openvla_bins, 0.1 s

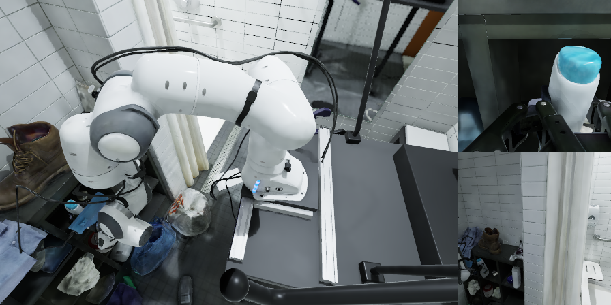R -579 213 869, -92 -17 35, 36 -73 58, 38. Camera 997, 0 -61 -80

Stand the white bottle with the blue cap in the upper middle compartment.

123 127 130 127 131 125 1
